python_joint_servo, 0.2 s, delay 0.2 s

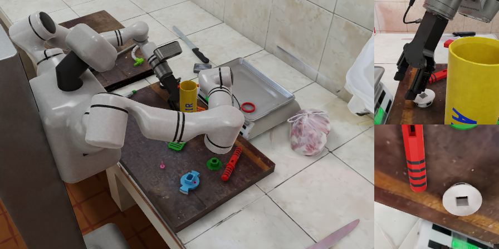R joints 55 79 -125 -87 -116 -64 26, 467 -107 108, 42 26 -87, -51 86 1, 58. L joints -39 -98 97 60 79 77 -98, 370 6 123, 3 -86 -50, -100 -4 0, 58. Camera -221 -833 1010, 42 60 -68, 82 -58 0
right.servo_j([0.962, 1.374, -2.183, -1.516, -2.016, -1.111, 0.460])
right.gripper.move(0.058)
left.servo_j([-0.687, -1.715, 1.698, 1.053, 1.378, 1.340, -1.712])
left.gripper.move(0.058)

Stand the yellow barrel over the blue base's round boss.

right.gripper.move(0.059)
left.servo_j([-0.683, -1.734, 1.707, 1.015, 1.381, 1.332, -1.672])
left.gripper.move(0.044)
